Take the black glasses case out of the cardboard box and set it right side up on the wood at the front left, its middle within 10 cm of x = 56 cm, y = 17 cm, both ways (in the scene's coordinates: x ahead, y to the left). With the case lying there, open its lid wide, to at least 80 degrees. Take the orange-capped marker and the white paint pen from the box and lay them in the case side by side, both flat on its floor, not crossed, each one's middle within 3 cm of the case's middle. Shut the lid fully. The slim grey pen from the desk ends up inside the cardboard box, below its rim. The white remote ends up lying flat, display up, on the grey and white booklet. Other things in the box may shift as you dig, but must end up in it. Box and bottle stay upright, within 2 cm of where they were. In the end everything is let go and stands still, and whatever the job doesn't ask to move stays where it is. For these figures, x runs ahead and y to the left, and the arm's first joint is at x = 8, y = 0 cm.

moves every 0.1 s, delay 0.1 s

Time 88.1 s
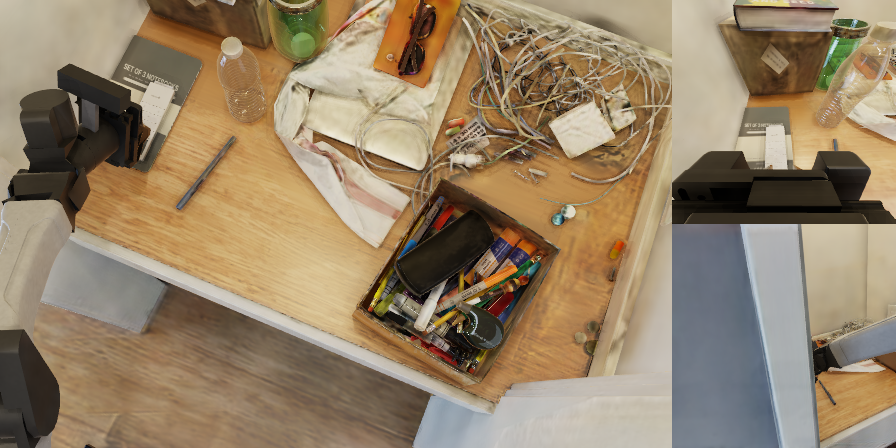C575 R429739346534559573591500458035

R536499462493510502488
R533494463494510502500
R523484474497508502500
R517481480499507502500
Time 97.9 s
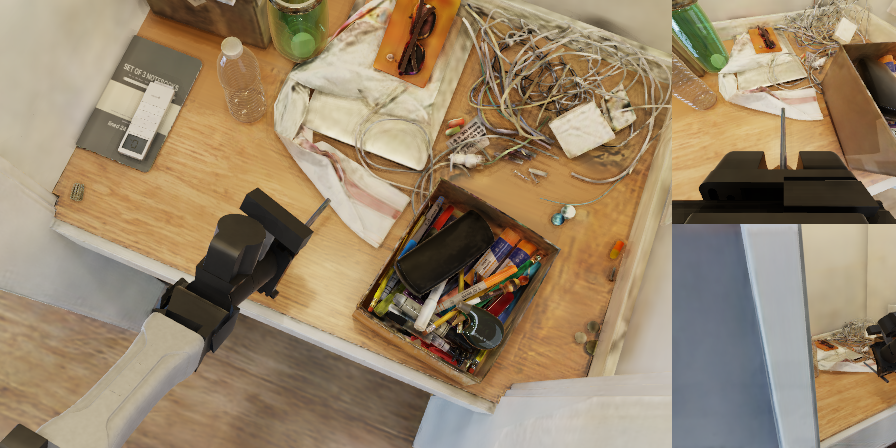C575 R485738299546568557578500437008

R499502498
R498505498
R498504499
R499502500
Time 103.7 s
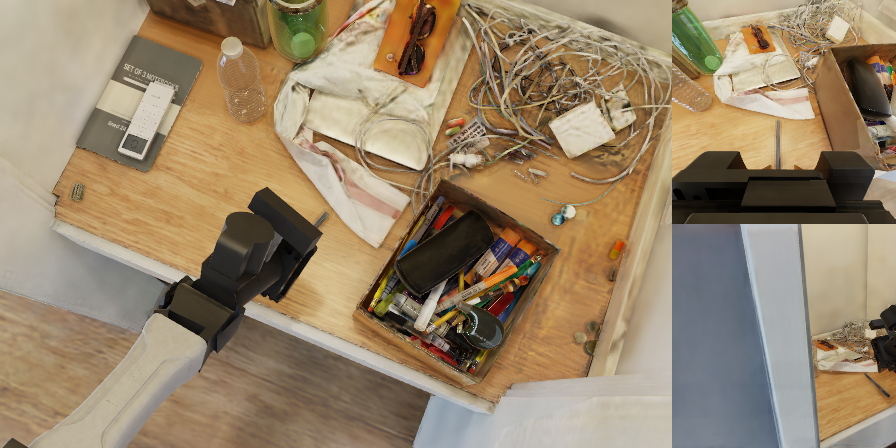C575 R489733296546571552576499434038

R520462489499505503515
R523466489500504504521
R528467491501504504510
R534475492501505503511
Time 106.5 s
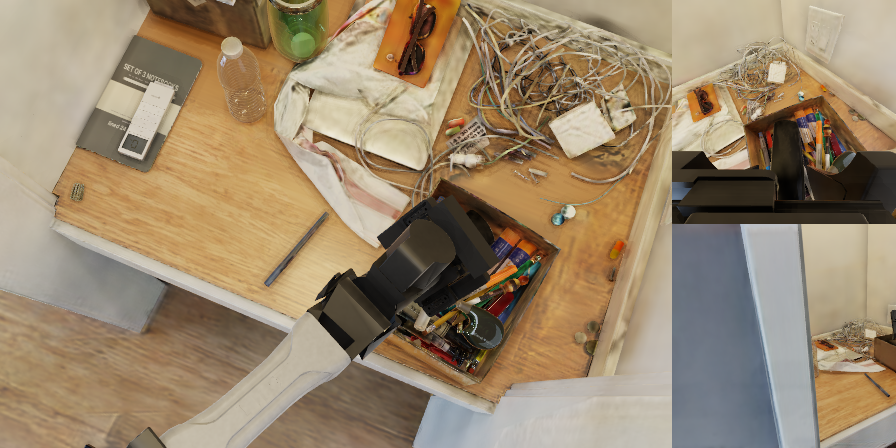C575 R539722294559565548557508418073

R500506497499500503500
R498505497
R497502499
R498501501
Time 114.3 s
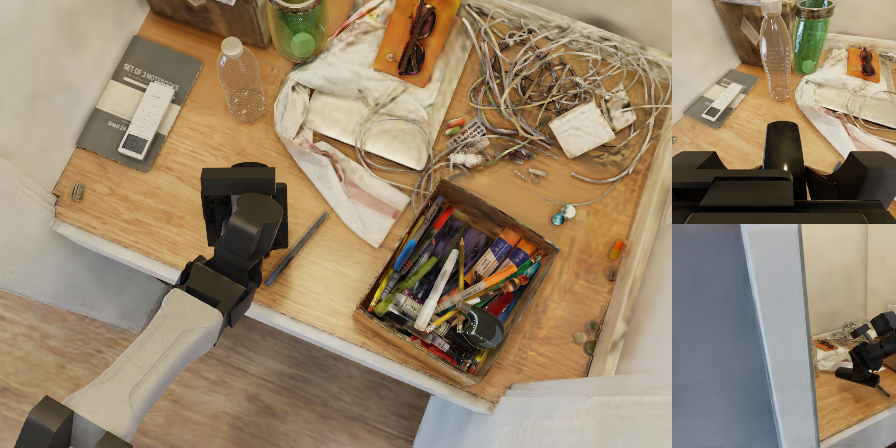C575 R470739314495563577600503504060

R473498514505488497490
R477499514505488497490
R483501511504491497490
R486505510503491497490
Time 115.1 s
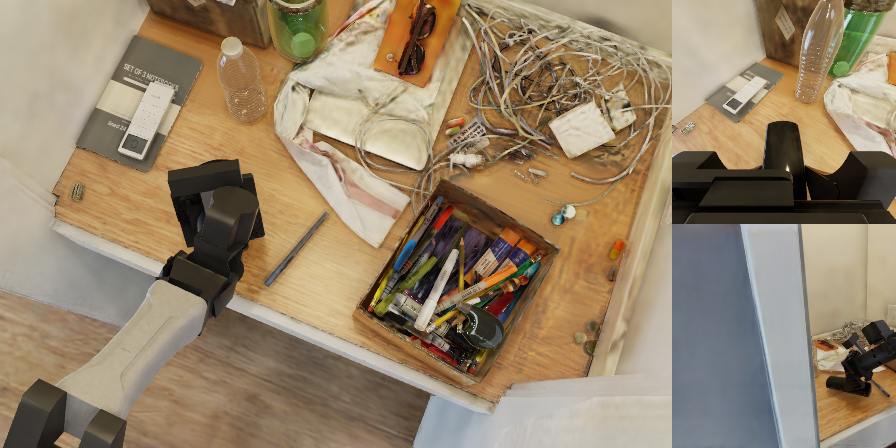C575 R460745316482563576598502521060

R491500510504491497490
R490500510504491497490
R492499510504492497490
R494495511504494498490
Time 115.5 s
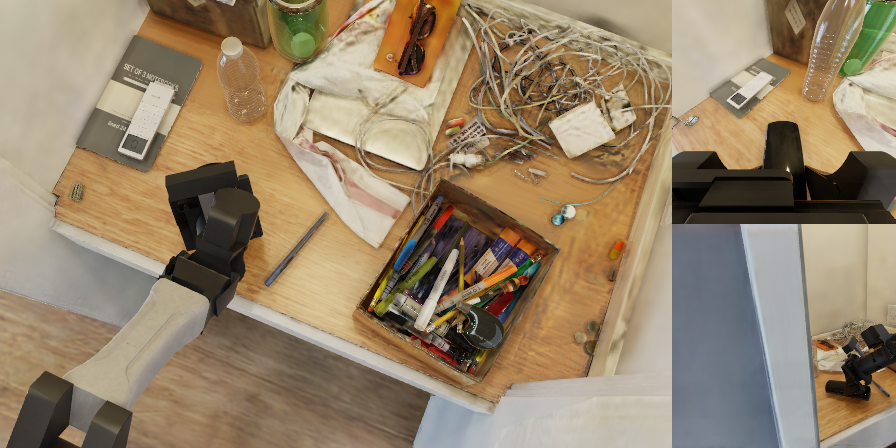C575 R458748316478563575596502526060

R496492511505495498490
R497490511505496498490
R497490511505497498490
R498490511505497497490
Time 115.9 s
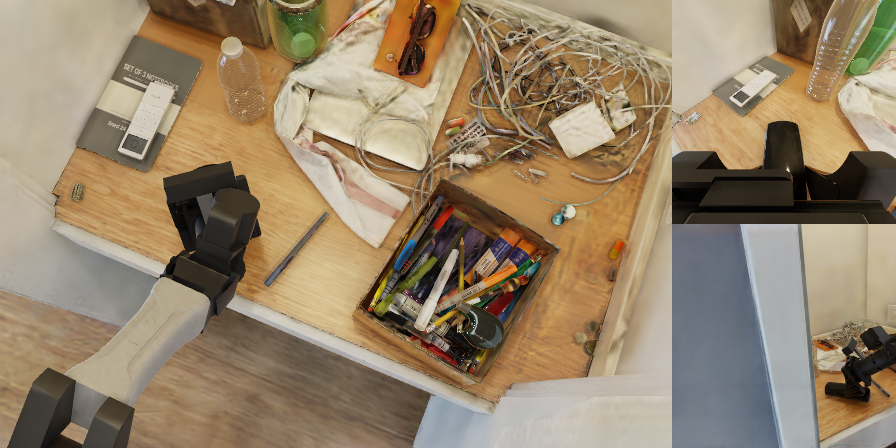C575 R457748316477563574596502528060

R498491510504498498490
R499492508503498498490
R501493507
R502495504
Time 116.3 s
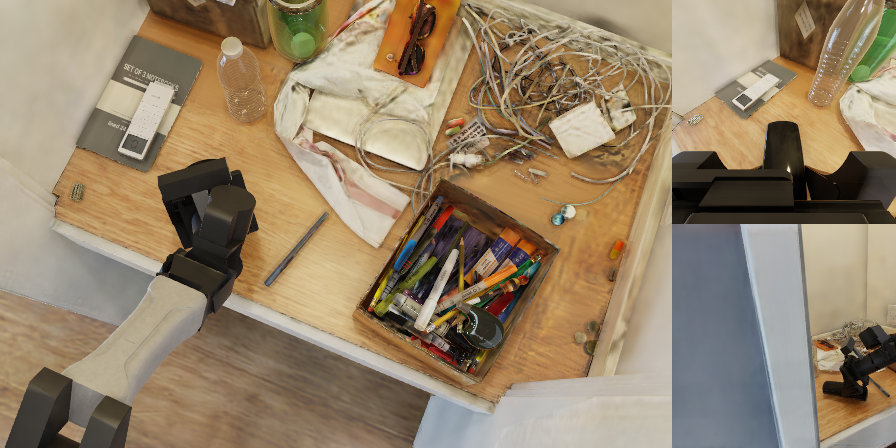C575 R456747318476561575595500530060

R501498501
hold
R500502498
R500502498
R500502498
R500502498
R500502498
R500502498
R500502498
R500502498
R500502498
R500502498
R500502498
R500502498
R500502498
R500502499
R500506498
R501509497501500500490
R501512497
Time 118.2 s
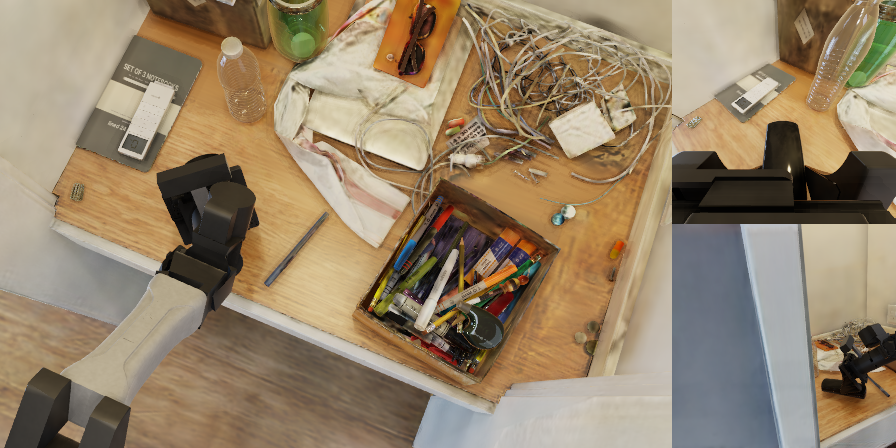C575 R457746319476560576595499531060

R501514498
R501510500
R501507502503499500490
R501504502503499499490
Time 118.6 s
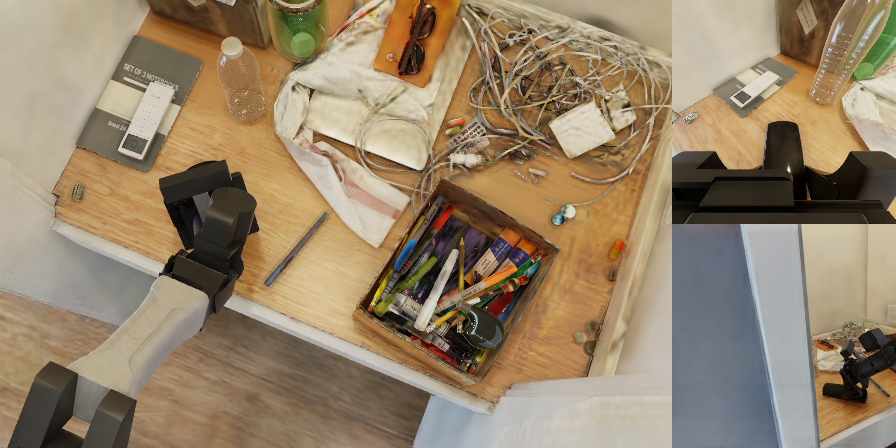C575 R456750318476561575595500531060

R501502503504499499490
R501502502503499500490
R501501501503499500515
R501501501502499500515
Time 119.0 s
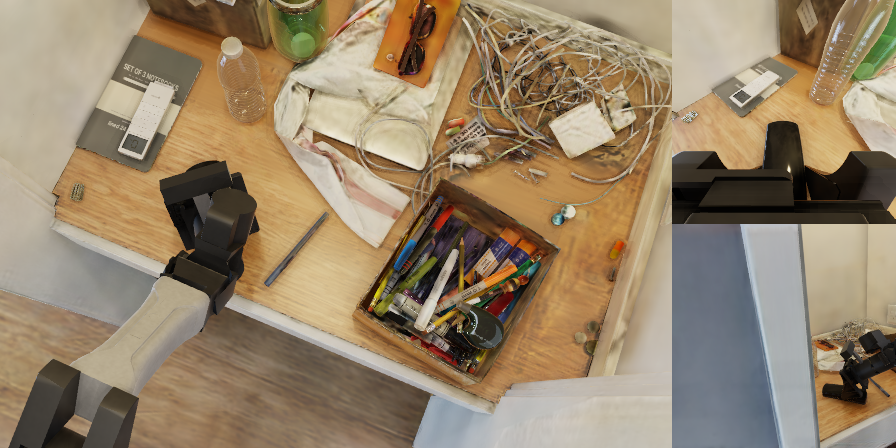C575 R456751318476561576595499531060

R501500501502499500513
hold
R502502499
R502503498
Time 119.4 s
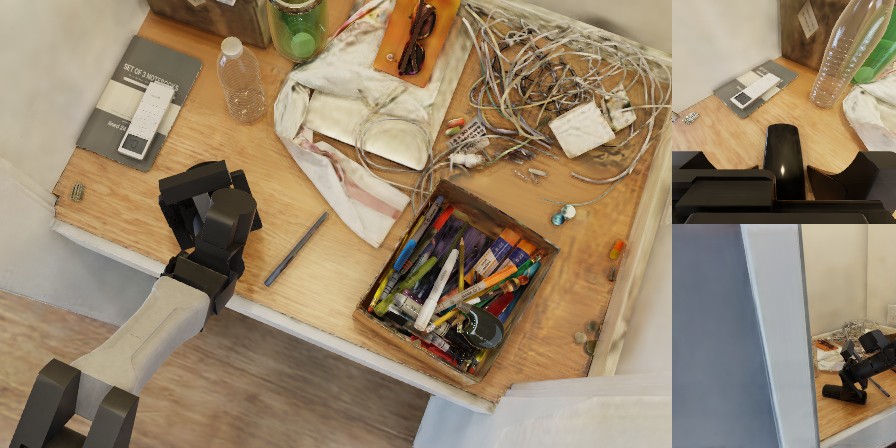C575 R456750319475559577595499532074

R501503498
R501503498
R499502499
R499501499498500499500
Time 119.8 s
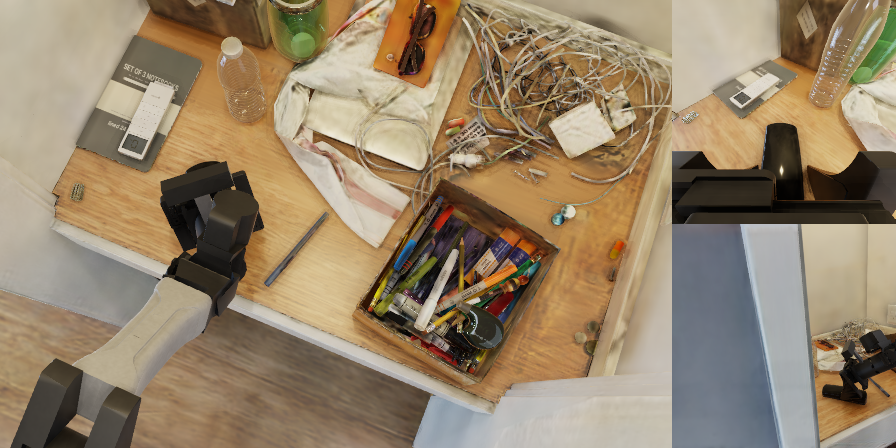C575 R457750319475559577595498532074

R499499499
R500498500497500499500
R500497500496501499500
R499496500496501499500
R500495501496501499500
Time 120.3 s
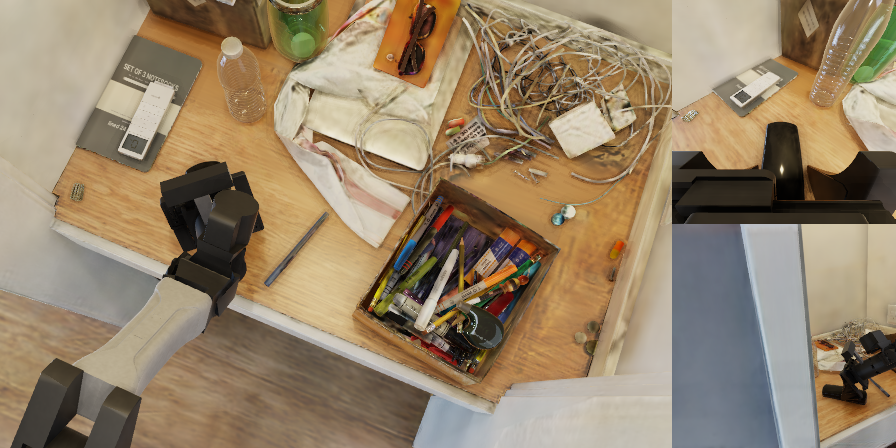C575 R456751318475560576595499532074

R502493502496501498500
R503492502496501498500
R503492502496502498500
R502494501496502498500
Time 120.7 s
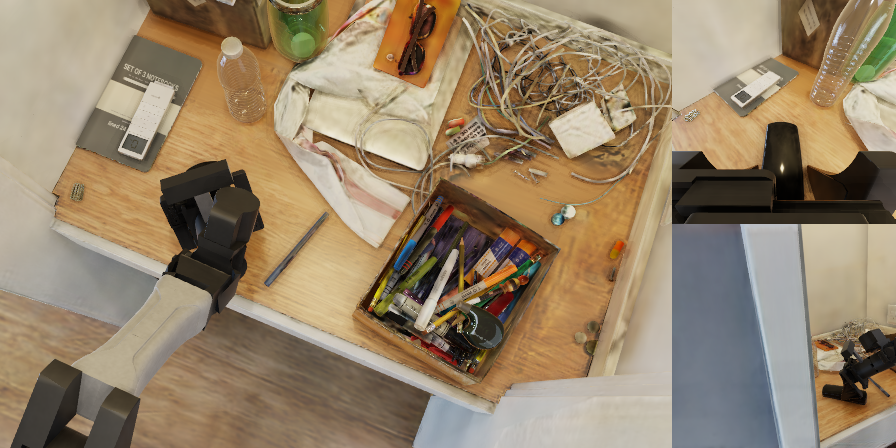C575 R457750318474561575594499533074

R502496501496502498500
R501495501497502498500
R501495502497501498500
R501495502498501498500
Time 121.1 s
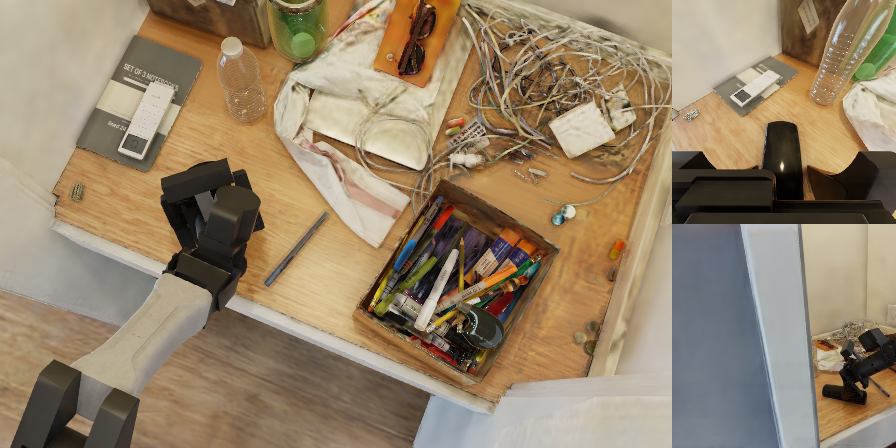C575 R457750318475562574595500532074

R501495503
R499497501
hold
hold
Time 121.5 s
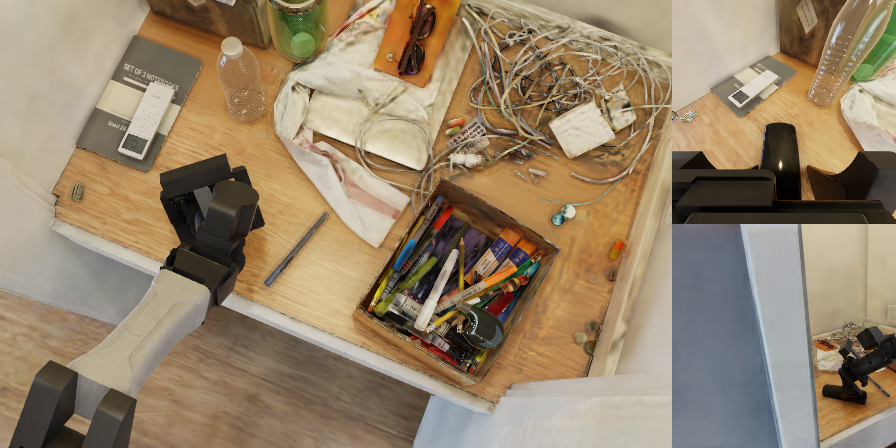C575 R457749319476563574595499532074

R500498501
R501497501
R501497502
R501497502
R501497502
R501498501
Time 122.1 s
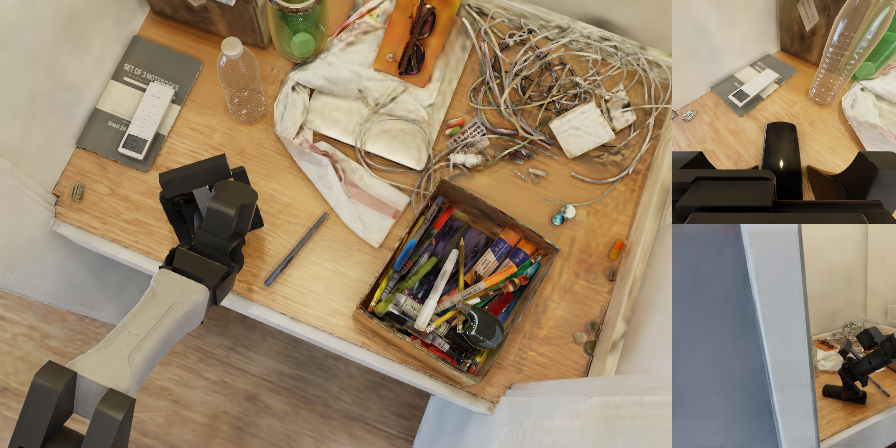C575 R457749318476564573595499532074

hold
R500498501
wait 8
R500498501500500500480
R500498501500500500480
R501499500500500500492
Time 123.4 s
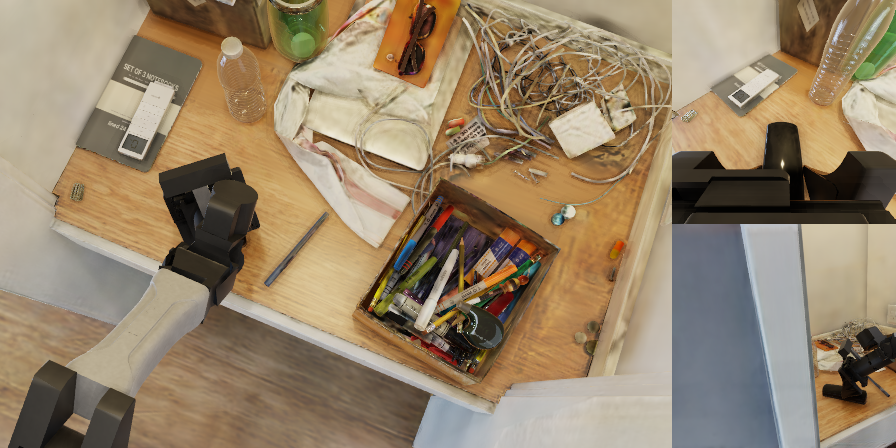C575 R457749318476564573595499532060

R500499500500500500494
R500499500500500500494
R500499500500500500494
R508492504503503495504
R515485509505506489500
R516480509508506483500
R515475509510506478500
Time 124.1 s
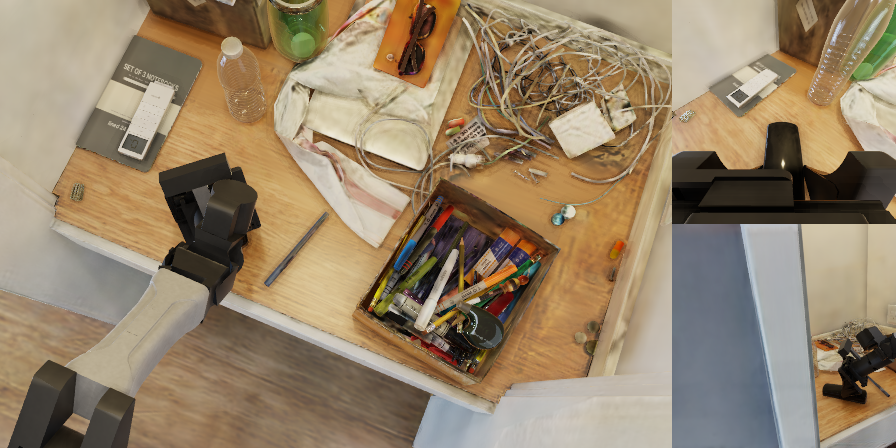C575 R459749319481564574595494530060

R509472506512504475500
R505470506513503474500
R504469506513503473500
R504469506514503473500
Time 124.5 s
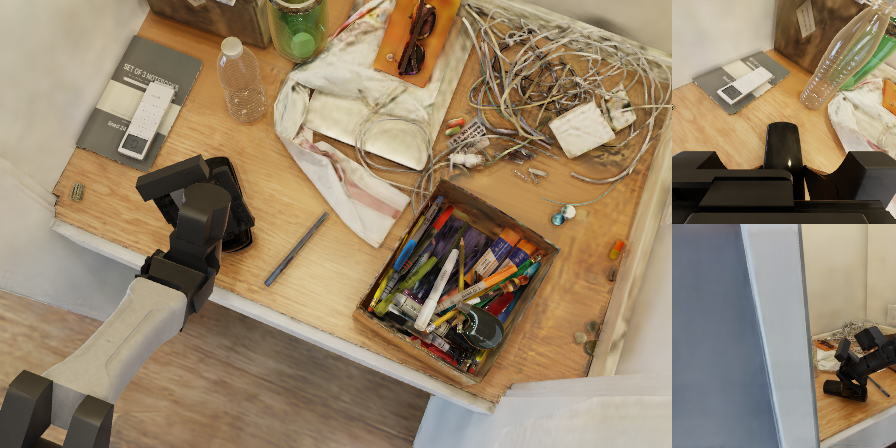C575 R459747319493563577593475528060

R505469505514504473500
R506469504514504473500
R506468504514504473500
R505466503515504473500
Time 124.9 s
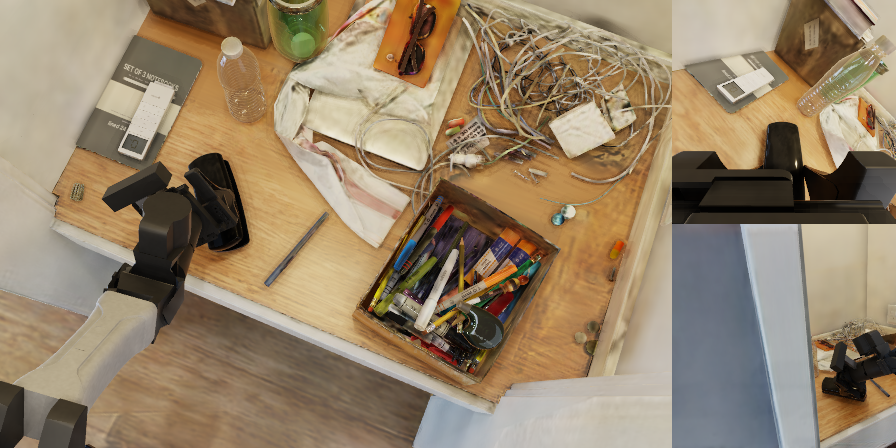C575 R457744319507558581585453526060

R504465502515504474500
R503464502516504474500
R502464501516504474500
R501463500516504474500
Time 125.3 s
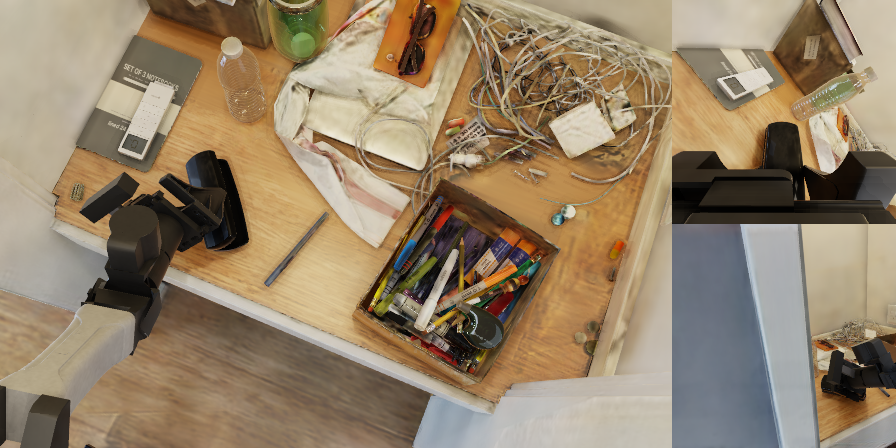C575 R455742319519548585572434522060

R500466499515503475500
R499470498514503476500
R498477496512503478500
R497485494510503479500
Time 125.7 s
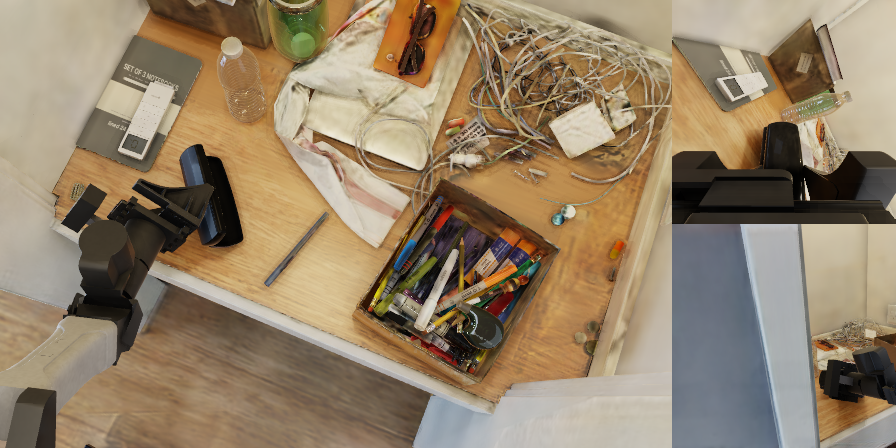C575 R453736319527535590555418515060

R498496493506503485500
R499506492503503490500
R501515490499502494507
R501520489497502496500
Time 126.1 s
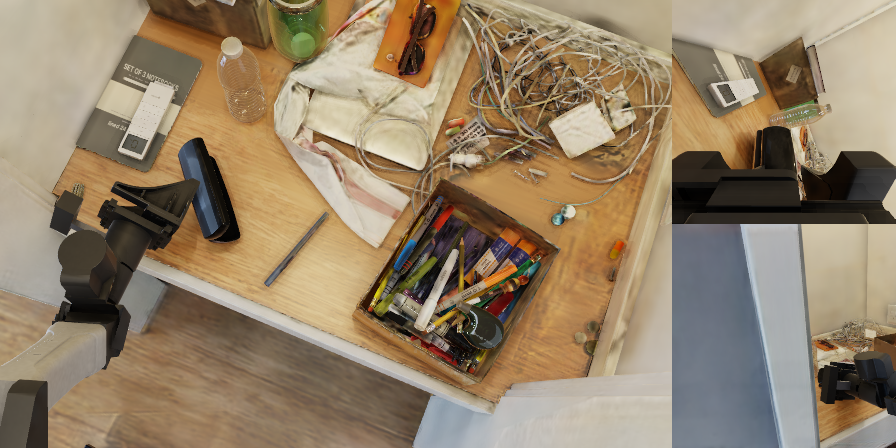C575 R451731320531523592543410508054

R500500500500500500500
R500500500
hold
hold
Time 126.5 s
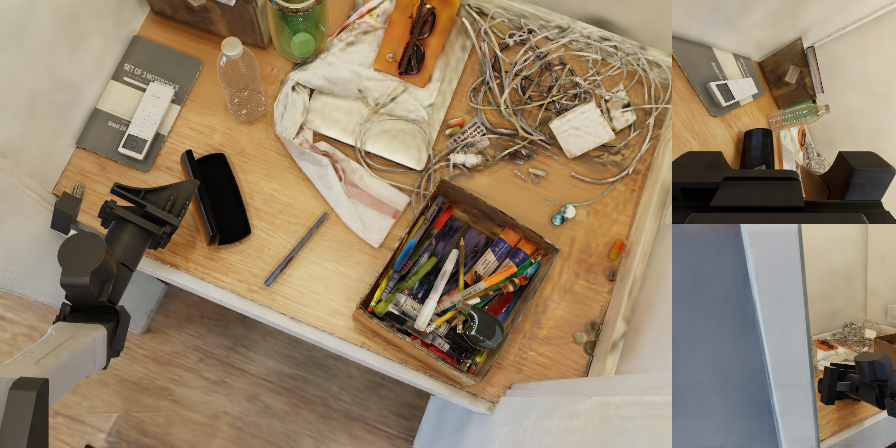C575 R451731320532522592542409507053

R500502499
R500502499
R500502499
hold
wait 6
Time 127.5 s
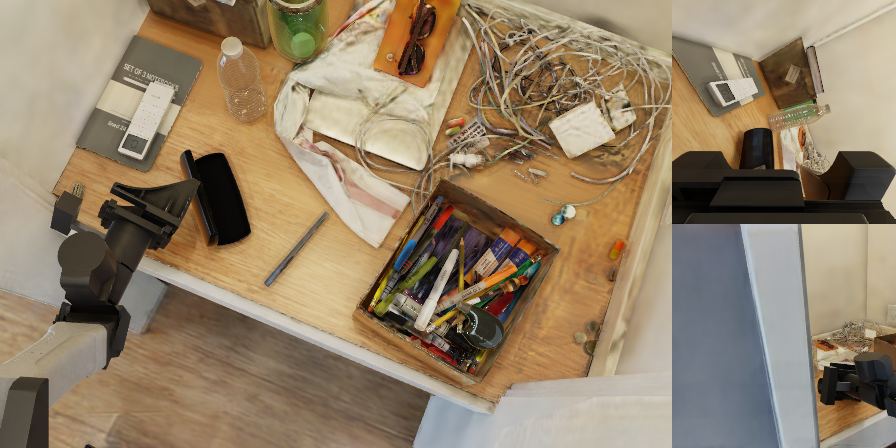C575 R451731320532522592542410508053

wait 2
R498493495501502496500
R495487492501504493500
R492485491501503493500
R489484492502502494500
R491484493502501495500
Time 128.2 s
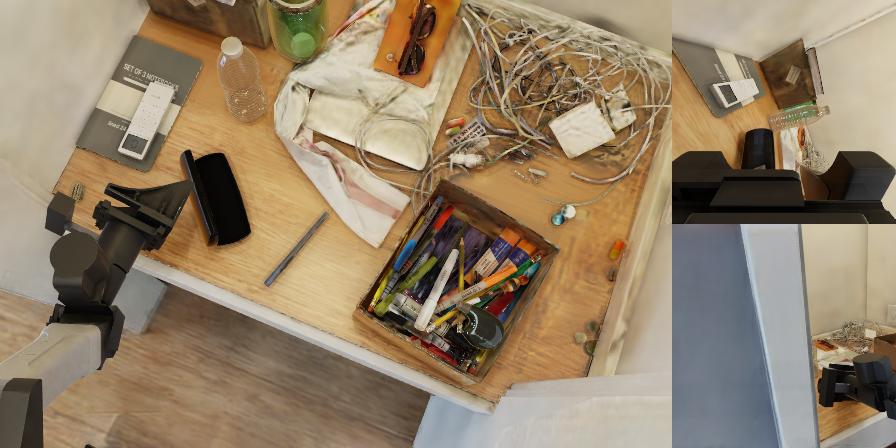C575 R448729320532522592540409508053

R494487493502501496500
R495489493502501496500
R494490493502501496500
R493489494502501496500
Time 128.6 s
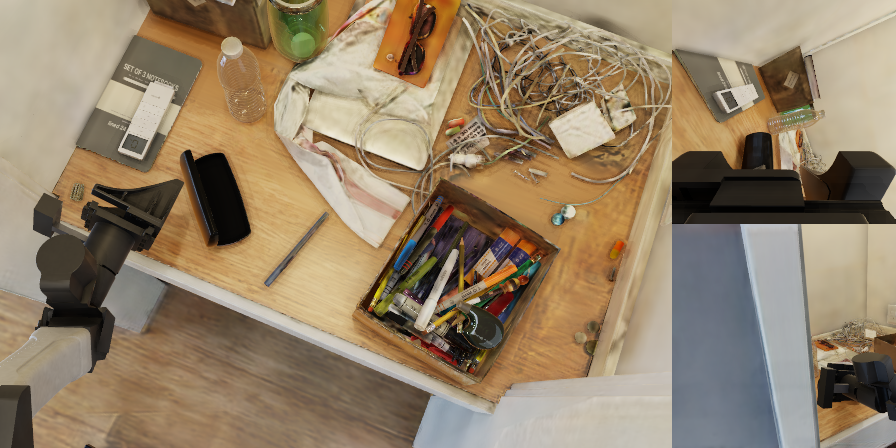C575 R446728319532521592539408507053

R495489494502501496500
R498489495502501496500
R501490495502501496500
R502492495502502496500
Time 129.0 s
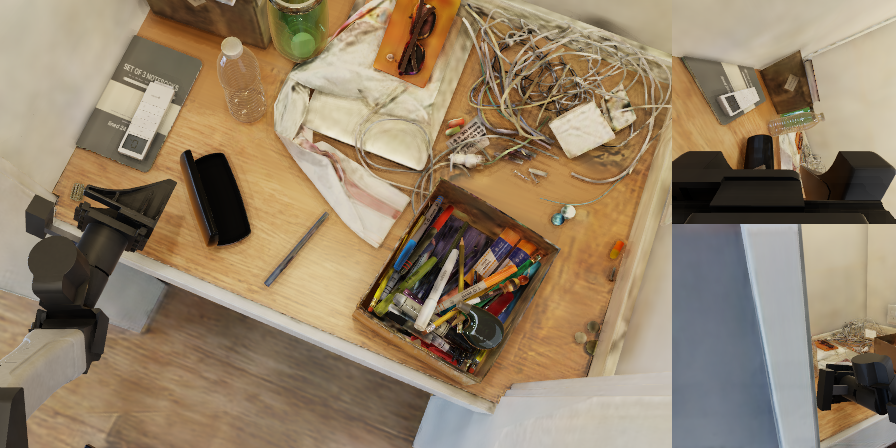C575 R444727319531521593539408507053

R502492495502502497500
R501492495502502497500
R501492496502501497500
R500491499503501498500
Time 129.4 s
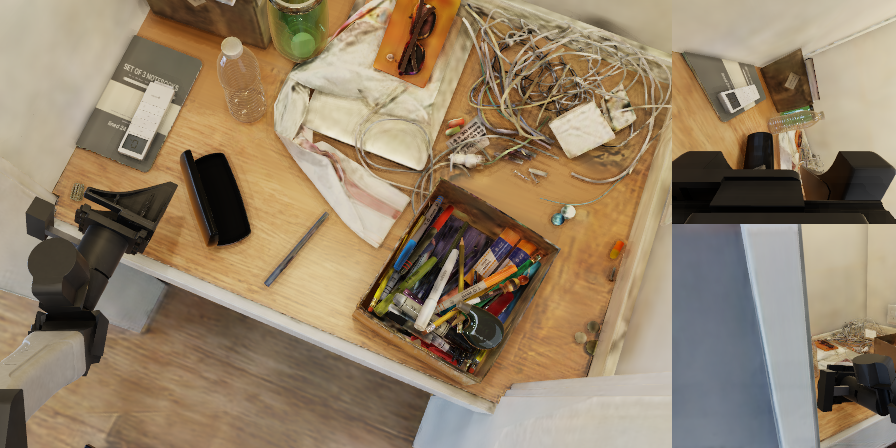C575 R445727318533521592537407508053

R500493500
R500496501
hold
hold
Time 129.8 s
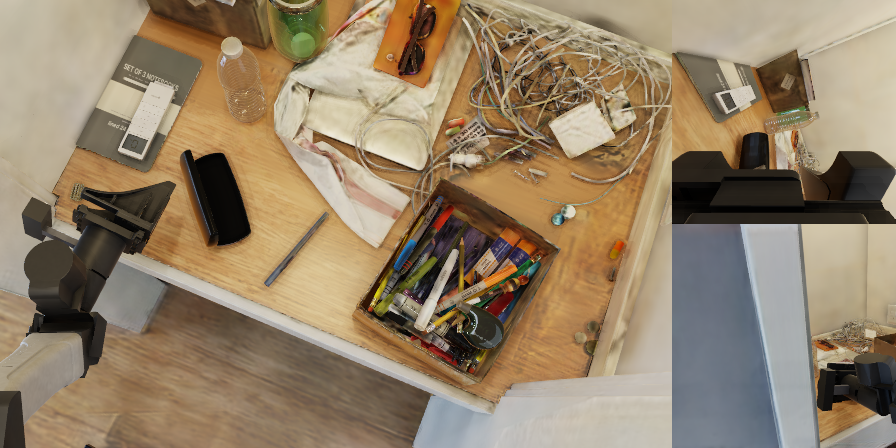C575 R445725318534518592536407505053

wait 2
R497513498494498506500
R495524497488496511500
R496525497485496515500
R498524498484496518500
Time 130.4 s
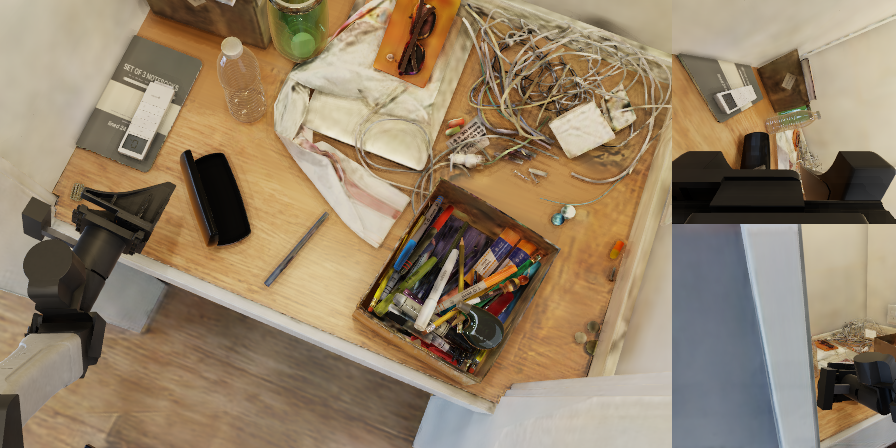C575 R444726317533521592539408508053

R501518500486496519495
R503512502487497520495
R503509501488497521500
R500509501487496521500
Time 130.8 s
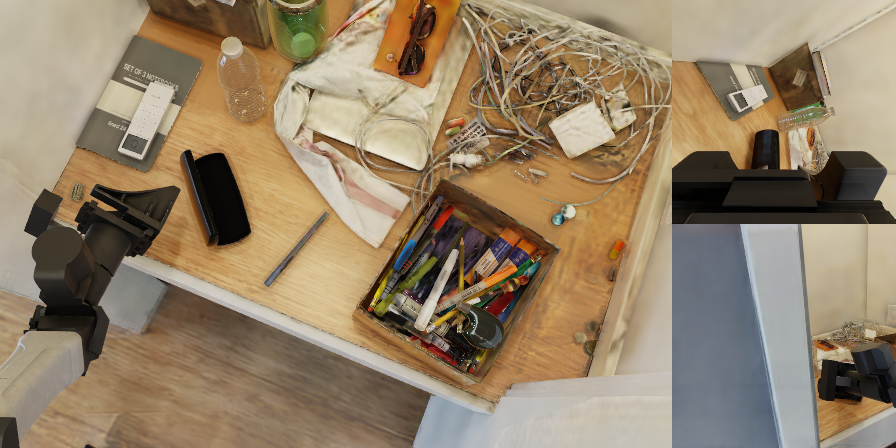C575 R445728317527534590551416517047

R499510500487496522500
R499511499486496523500
R499511497486496524494
R499510496486496524494
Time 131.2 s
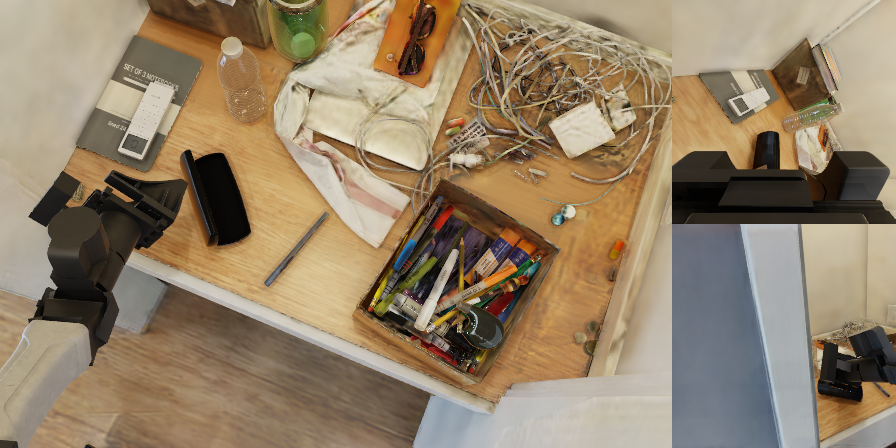C575 R447727318519544588564427523047

R498508495486497525495
R497507495486497525500
R497507495485497526495
R498509494485497527500
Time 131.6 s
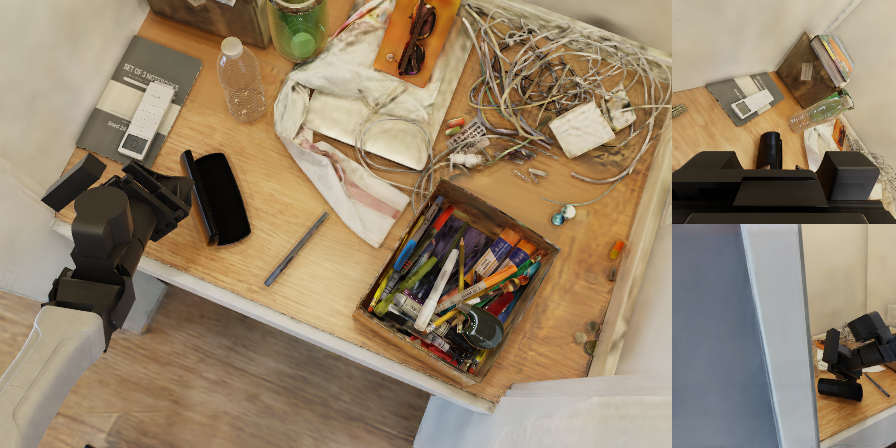C575 R449725319509554584576442529039

R499513493484497528500
R499521492482497529500
R498529491480497529496
R497536490478498530500
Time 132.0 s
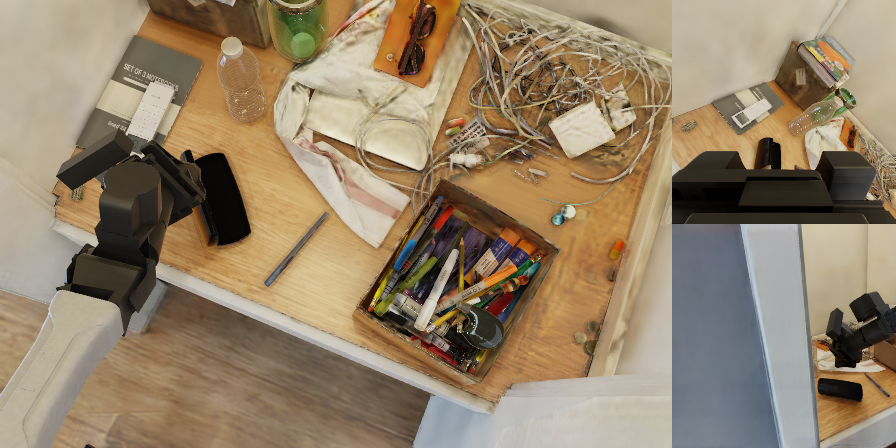C575 R452718322497557582585458532036

R497538488478498531495
R498535488478499531500
R500531489480499530500
R501528490481499529500
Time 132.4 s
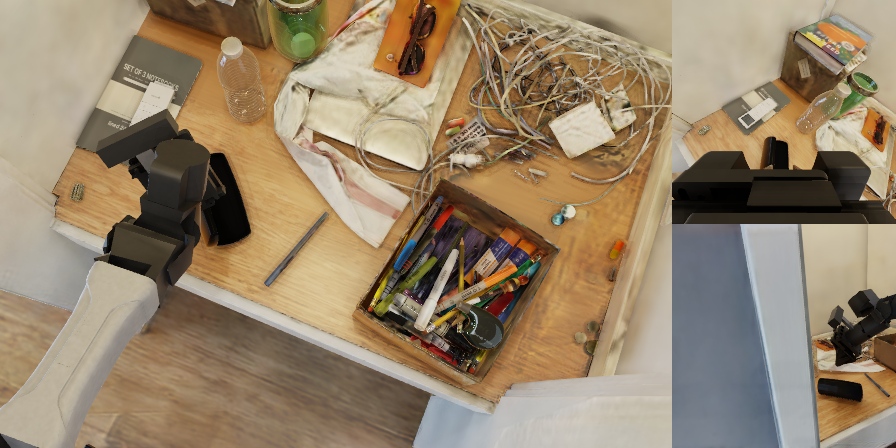C575 R456720323482564575592483537031

R504527495485500526500
R507527501488500523500
R509535503490501519495
R508540504491501517495
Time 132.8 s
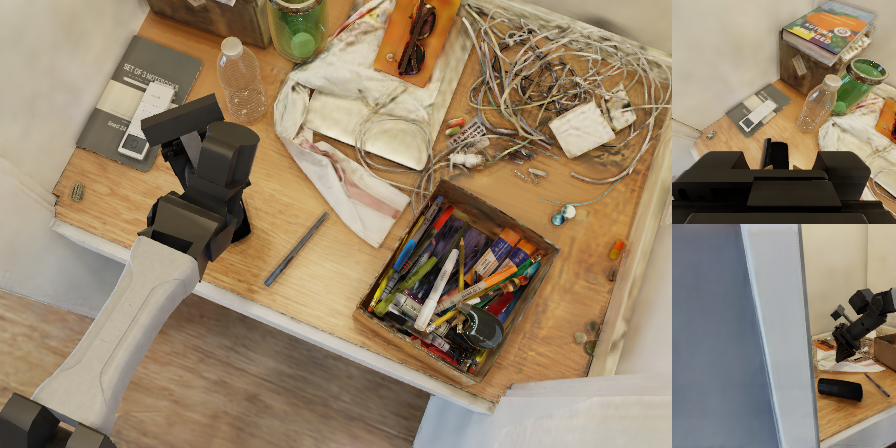C575 R462721327473563573593498536027

R504540498491501514500
R498540494490500513500
R494538491491500512500
R494535492492500511500
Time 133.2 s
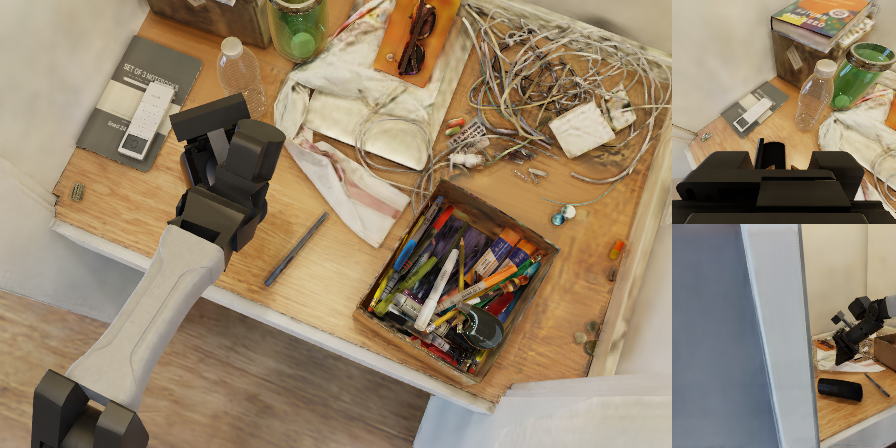C575 R463727328470564571593504536025

R494535492492500510500
R495537492492501509500
R496539492492501509500
R496540492492501509500
